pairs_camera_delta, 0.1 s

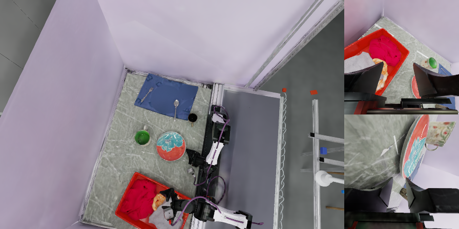R 116 269 1408, -80 -14 58, -48 -42 -77, 38. L -53 477 1085, -95 10 30, -14 -98 -13, 87. Camera 1460, 0 -28 -96

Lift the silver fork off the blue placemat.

R: position x=+11 y=+4 z=-2 rotation rx=+0.0 ry=+1.7 rz=+0.4 grip=+1 | L: position x=+0 y=+0 z=+0
